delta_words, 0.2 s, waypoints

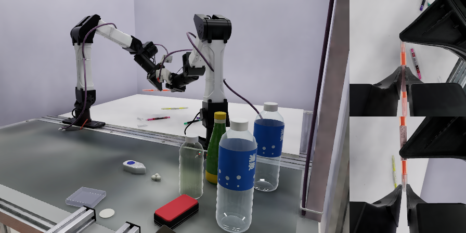R -15 194 1254, -65 41 64, -4 -86 51, 10. L -69 186 1262, 72 68 -16, 13 -35 -93, 9. Camera 325, 0 26 97, 100 0 0

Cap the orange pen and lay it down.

R left 1 up 1 tipaway 0 open 23 L left 1 up 1 away 1 tipaway 0 close 9
